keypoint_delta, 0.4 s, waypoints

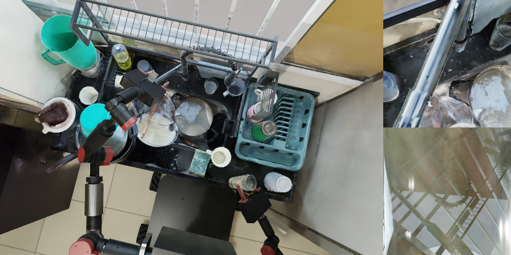R 230 1290 -95, -47 -14 87, -71 -53 -47, 64. L -130 1092 326, 40 76 51, 79 0 -62, 70. Camera 1422, 0 99 12, 100 0 0

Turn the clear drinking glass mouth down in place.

R501499500442499469556502530 L500504502498501499499500500
